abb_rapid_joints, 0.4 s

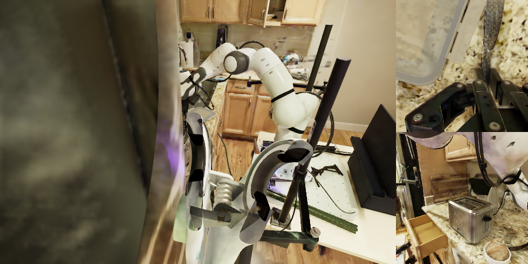R joints -26 48 5 -86 -5 136 -22, 659 -268 18, 1 0 -100, -4 100 0, 15. Camera 118 853 759, 30 -77 -57, -93 -36 0
MoveAbsJ [-26.4,48.3,5.2,-86.1,-4.6,135.7,-22.3], vmax, fine, tool0;
g_MoveTo 15.2;

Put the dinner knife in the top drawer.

MoveAbsJ [-27.0,31.7,6.4,-101.1,-3.4,133.6,-22.1], vmax, fine, tool0;
g_MoveTo 0.0;
